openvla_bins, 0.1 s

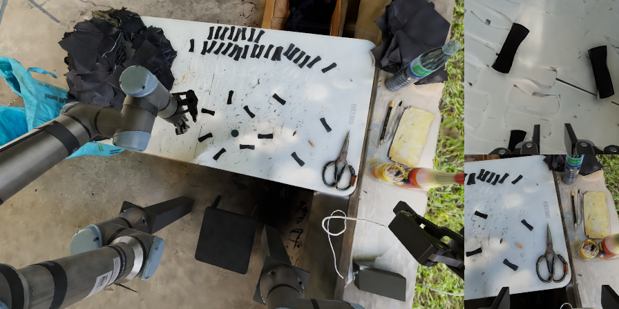R 297 92 276, 27 -34 90, 94 31 -16, 88. L -182 -123 728, 12 15 98, 18 97 -17, 27. Camera 724, -13 -10 -99

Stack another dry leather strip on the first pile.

128 128 128 128 128 128 255 124 125 134 129 129 136 81
